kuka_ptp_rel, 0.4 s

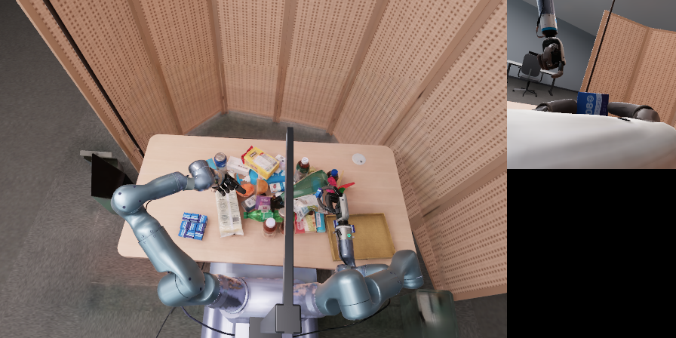R joints 21 -90 8 -99 -72 88 48, 398 -202 306, 32 90 30, 86 -41 30, 32, tips -26 95 111, -45 125 133, -46 75 91, -54 66 72, -70 68 55. L joints -68 -46 -43 -101 -99 55 72, 383 112 327, -11 -87 -47, 61 31 -72, 51, tips -3 88 124, 12 133 140, 18 75 88, 38 80 89, 57 85 83. Camera -96 35 1308, 51 3 -86, 7 -100 1

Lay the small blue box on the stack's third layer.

R: PTP_REL {A1 11.51, A2 -9.79, A3 0.55, A4 24.12, A5 -13.97, A6 -1.43, A7 28.00}
R: GRIP(11.3)
L: PTP_REL {A1 2.31, A2 -8.87, A3 -4.32, A4 5.40, A5 -7.79, A6 -4.37, A7 -6.75}
L: GRIP(58.1)
